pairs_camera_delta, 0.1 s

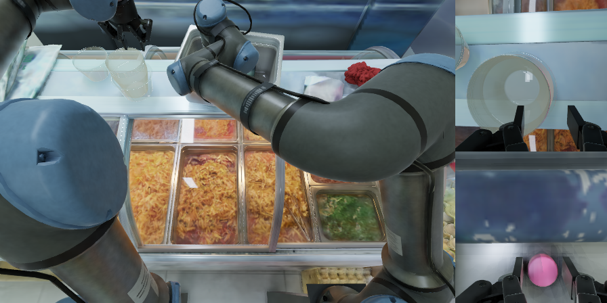R -26 -257 877, 5 27 96, 98 15 -9, 41. L -278 -317 716, -9 31 95, 100 4 8, 45. Camera 665, 0 -49 -87

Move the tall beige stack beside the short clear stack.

R: position x=+0 y=-1 z=-2 rotation rx=-0.2 ry=+0.2 rz=+0.3 grip=+1 | L: position x=+1 y=+1 z=+0 rotation rx=-0.1 ry=+0.0 rz=+0.0 grip=+1
